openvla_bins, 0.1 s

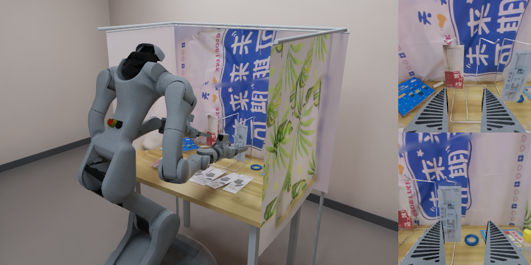R 212 73 1909, 58 -14 81, 81 21 -55, 96. L 22 10 2049, 55 13 82, 80 18 -57, 78. Camera 915, 0 -94 -34

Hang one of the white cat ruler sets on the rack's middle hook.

133 139 116 120 126 133 206 132 145 126 120 126 133 168
